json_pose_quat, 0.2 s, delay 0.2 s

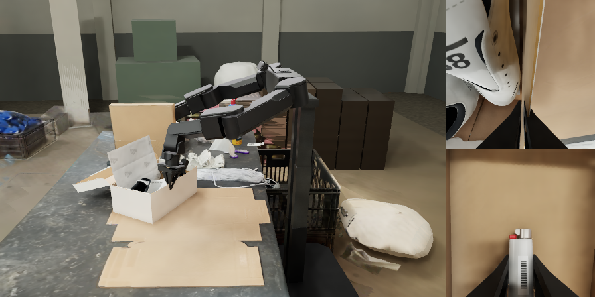R 675 -308 44, 35 -5 -93, -11 -99 1, 24. L 538 364 113, 13 21 -97, -82 57 1, 2. Camera 484 1844 811, -10 -93 -34, -99 11 0
{"right": {"position": [0.675, -0.308, 0.044], "rotation": [0.014, 0.982, -0.054, 0.181], "gripper": 0.024}, "left": {"position": [0.538, 0.364, 0.113], "rotation": [0.105, -0.458, 0.880, 0.062], "gripper": 0.002}}

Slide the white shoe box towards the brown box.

{"right": {"position": [0.673, -0.310, 0.029], "rotation": [0.019, 0.982, -0.061, 0.177], "gripper": 0.050}, "left": {"position": [0.540, 0.357, 0.114], "rotation": [0.106, -0.449, 0.885, 0.059], "gripper": 0.000}}
